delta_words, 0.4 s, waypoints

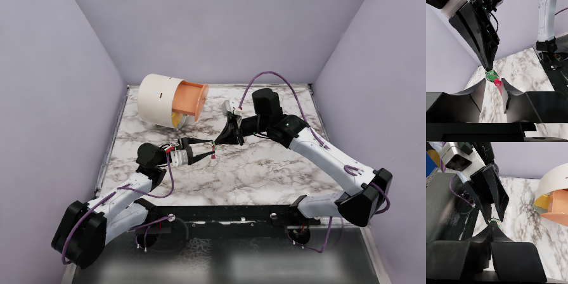R 17 553 320, -95 27 -13, -13 2 99, 2. L -13 584 310, 97 -20 11, 19 46 -87, 37. Camera 852, 0 87 49, 100 0 0

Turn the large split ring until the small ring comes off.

R right 0 tipaway 0 close 2 L right 3 up 9 near 1 tipaway 1 cw 2 tipright 1 close 7
